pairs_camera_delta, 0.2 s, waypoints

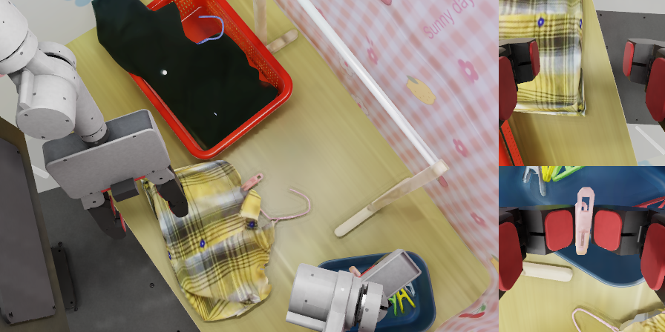R 236 240 1091, 19 15 97, -79 62 6, 2. L -200 101 1056, 11 52 85, -96 29 -5, 106. Camera 1187, 0 -20 -98

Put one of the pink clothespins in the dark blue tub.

R: position x=+1 y=+1 z=+7 rotation rx=+0.0 ry=+0.1 rz=+0.2 grip=+20 | L: position x=+0 y=+0 z=+0 rotation rx=+0.0 ry=+0.1 rz=+0.0
